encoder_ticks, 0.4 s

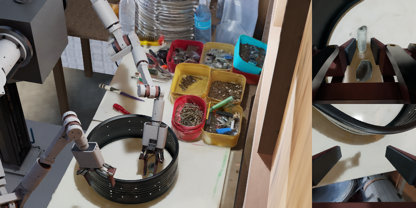R joints 131 -50 -102 -118 55 125 -55, 389 -400 144, 26 1 -97, 97 -1 26, 78. L joints -135 -115 155 -50 -45 64 29, 514 -229 41, -1 -51 -86, -100 0 1, 29. Camera 833 -1424 1559, -17 71 -68, 97 24 0
3534,1481,883,706,2675,3474,1417,78,516,743,3810,1480,1531,2775,2380,29

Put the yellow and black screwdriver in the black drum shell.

3534,1481,883,706,2675,3474,1417,78,496,836,3760,1264,1480,2937,2423,30
